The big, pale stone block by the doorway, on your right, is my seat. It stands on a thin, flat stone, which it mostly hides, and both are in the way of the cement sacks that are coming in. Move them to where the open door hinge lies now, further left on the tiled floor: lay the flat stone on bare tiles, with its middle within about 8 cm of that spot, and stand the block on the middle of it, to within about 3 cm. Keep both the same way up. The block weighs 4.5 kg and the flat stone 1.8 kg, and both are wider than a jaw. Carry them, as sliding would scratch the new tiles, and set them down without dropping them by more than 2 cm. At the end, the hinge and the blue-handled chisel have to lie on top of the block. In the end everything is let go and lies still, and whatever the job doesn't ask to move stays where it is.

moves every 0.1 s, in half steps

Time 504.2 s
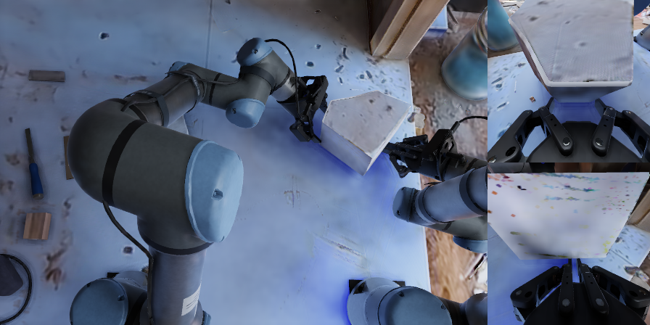C573 R594738334438560551563500577011 L556737346564571470461496408085

R485496503 L493488500
R485496503 L493490500
R483494504 L491490501
R485496503502498503500 L493490500
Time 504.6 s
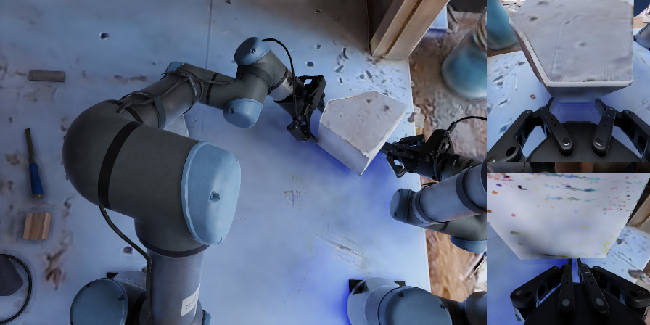C573 R592738334438559551563500578012 L554736346563572470461496408085

R483496504 L493490500
R485496503 L493490500502500499490
R484494505 L491490501
R485494503504498502500 L492492498
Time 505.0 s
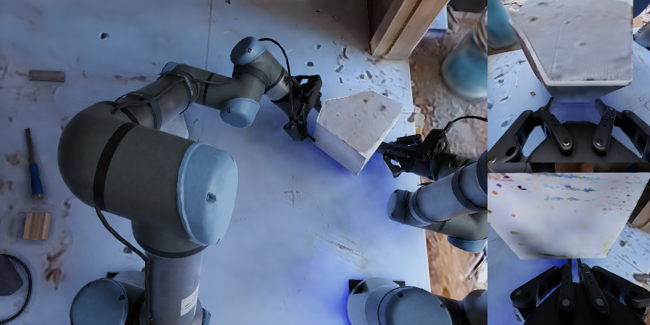C573 R590738335437559551563500578012 L552736346563572471461497408085

R485496503 L492492498
R485496503 L492492498502498499490
R485496503 L493492500
R485496503502498503500 L493492500
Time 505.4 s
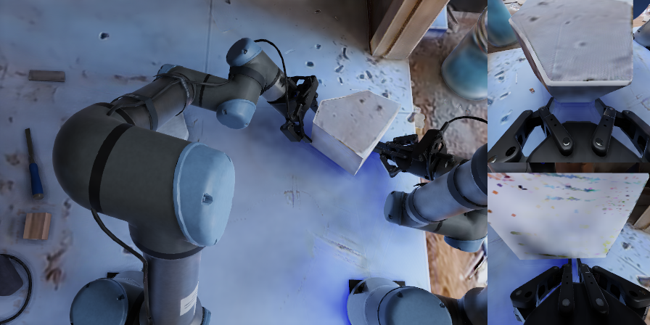C573 R588738335436558551562500578012 L550736346563572471462496407085

R484494501 L494492502
R482494502 L491492501
R485494503 L491492501
R485496503 L493490500
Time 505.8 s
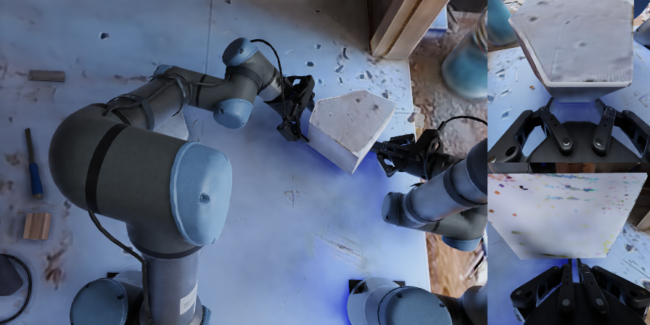C573 R585738335435557551562500578011 L548736346563572472462497407085

R485496503504498502500 L493490500
R485496503 L493492500
R484496501 L492492498
R484496501 L492492498
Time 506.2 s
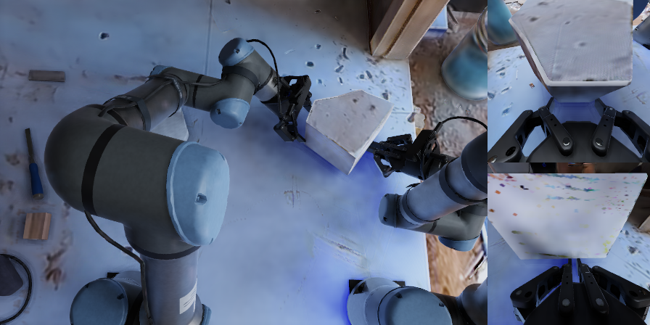C573 R584738335435556551562500579012 L546736346563572472462497407085

R485496503 L492492498
R485496503 L493492500501498497490
R485494503 L493492500
R485494503501498502500 L493492500
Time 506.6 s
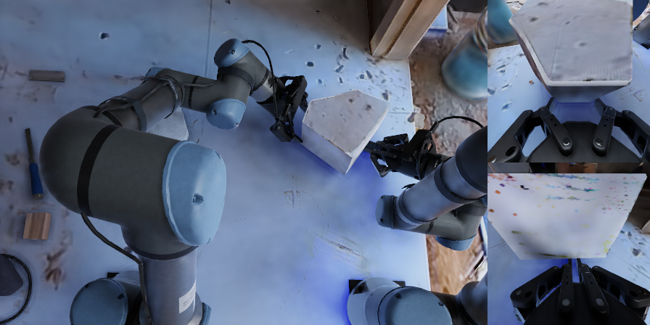C573 R581738335435556551562500579012 L544736346564572472463496407085

R485496503 L494490502
R485496503 L493490500
R485496503 L493492500
R485496503 L493492500
